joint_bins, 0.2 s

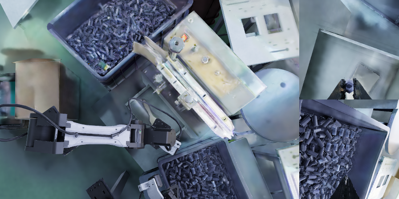R joints -28 58 35 -28 -21 -114, 273 -266 195, 68 4 -73, 73 4 68, 0. L joints -39 113 73 -23 -6 31, 368 -90 115, 42 -22 -88, -87 -39 -31, 11. Camera 316 -47 953, 9 13 -99, 81 -59 0

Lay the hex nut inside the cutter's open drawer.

128 128 128 128 128 128 0 133 141 144 125 133 152 0
